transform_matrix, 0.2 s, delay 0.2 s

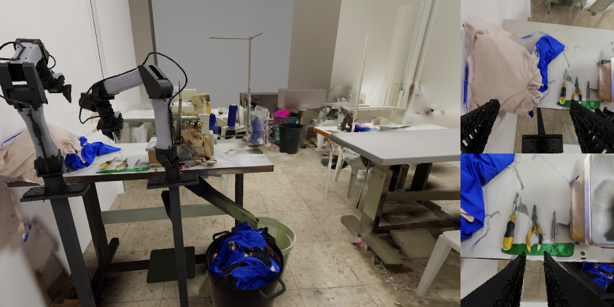R 212 29 162, 47 -4 -88, -4 -100 2, 27. L 279 259 329, 51 -2 -86, -1 -100 1, 94. Camera -947 -256 466, 92 -21 -34, -22 -98 0
right matrix: 0.881 -0.036 0.472 0.212 -0.022 -0.999 -0.036 0.029 0.472 0.022 -0.881 0.162; gripper: 0.027
left matrix: 0.859 -0.010 0.512 0.279 -0.003 -1.000 -0.016 0.259 0.512 0.012 -0.859 0.329; gripper: 0.094

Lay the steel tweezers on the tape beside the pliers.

right matrix: 0.904 -0.031 0.426 0.204 -0.017 -0.999 -0.035 0.029 0.426 0.024 -0.904 0.166; gripper: 0.028
left matrix: 0.859 -0.010 0.512 0.279 -0.002 -1.000 -0.016 0.259 0.512 0.012 -0.859 0.329
